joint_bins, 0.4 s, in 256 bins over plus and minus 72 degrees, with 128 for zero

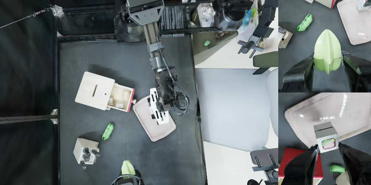R joints 12 21 0 -10 62 -80, -63 -2 95, 13 15 -98, -14 98 13, 35. L joints 10 -43 48 4 49 -5, 53 218 210, 13 -57 -81, -98 -21 -1, 44. Camera -1 -1 810, -1 -12 -99, -100 7 0

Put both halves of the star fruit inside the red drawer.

128 133 134 127 117 130 45 129 128 128 128 128 128 119
